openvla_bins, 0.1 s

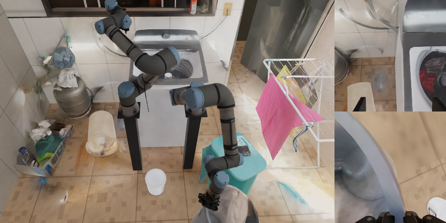R 230 565 1390, -16 72 68, -93 -34 14, 7. L -346 -575 1687, -2 24 97, 100 1 2, 88. Camera 2107, 1 -68 -73

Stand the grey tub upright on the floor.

117 134 143 128 133 130 0 128 128 128 128 128 128 255
